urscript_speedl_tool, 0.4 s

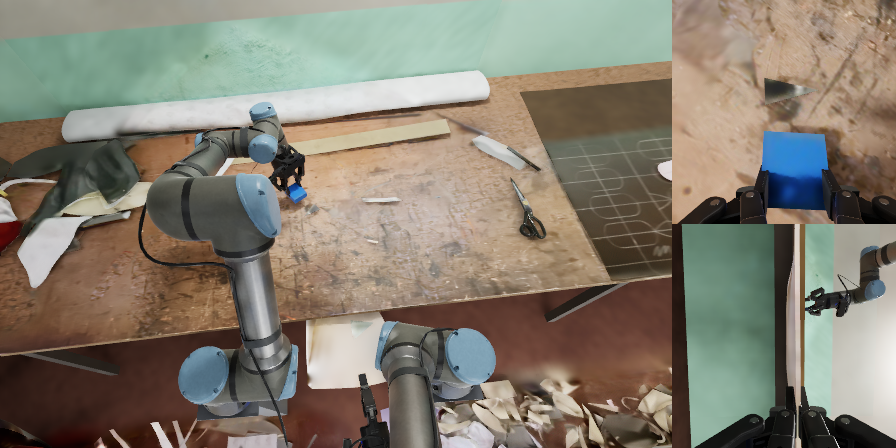R 53 1069 126, -20 -2 98, 0 -100 -2, 4. L -170 987 733, 20 96 -22, -75 0 -67, 44. Camera 1039, -2 86 51, 100 2 0

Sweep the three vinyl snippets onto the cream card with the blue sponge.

speedl(in_tool([0.000, 0.000, 0.000, 0.00, 0.00, 0.00]), a=5) # right
rq_move(255) # right
speedl(in_tool([0.036, -0.013, 0.057, -0.01, 0.00, 0.05]), a=5) # left
rq_move(245) # left
